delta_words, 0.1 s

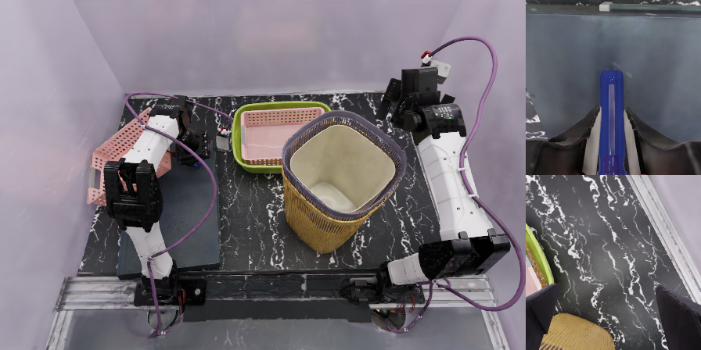R 354 636 546, 36 59 72, 89 0 -45, 92. L -245 854 567, 19 97 14, 11 12 -99, 23. Camera 951, -2 86 51, 100 2 0

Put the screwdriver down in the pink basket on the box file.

R right 0 L left 4 down 17 away 12 tipaway 4 ccw 1 close 23
